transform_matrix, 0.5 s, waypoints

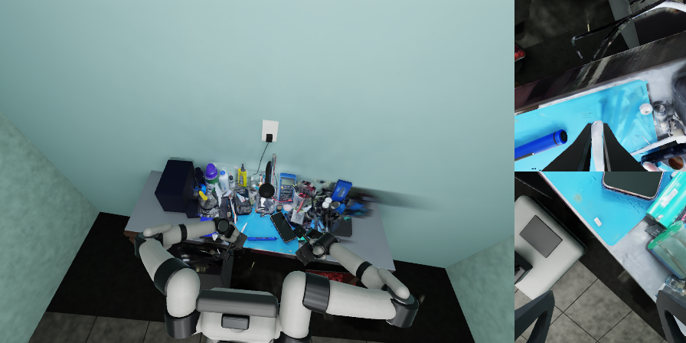R 318 -256 119, 18 18 -97, 70 -72 0, 84. L 376 71 41, 24 -3 -97, 39 92 6, 9. Camera -100 -36 1203, 63 2 -78, 7 -100 3
right matrix: 0.693 0.697 0.183 0.318 0.673 -0.717 0.181 -0.256 0.257 -0.003 -0.966 0.119; gripper: 0.084
left matrix: -0.891 0.387 0.236 0.376 0.391 0.920 -0.032 0.071 -0.229 0.063 -0.971 0.041; gripper: 0.009

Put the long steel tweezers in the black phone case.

right matrix: 0.694 0.696 0.184 0.318 0.673 -0.718 0.181 -0.256 0.258 -0.001 -0.966 0.119
left matrix: -0.984 -0.100 0.144 0.484 -0.063 0.968 0.244 0.129 -0.164 0.231 -0.959 0.070; gripper: 0.000
